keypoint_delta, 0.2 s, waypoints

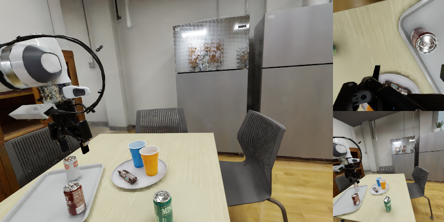R -310 237 516, 7 100 2, -93 6 37, 86. Camera 485, -2 24 97, 100 8 0

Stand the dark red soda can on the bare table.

R479534511492503498492497499
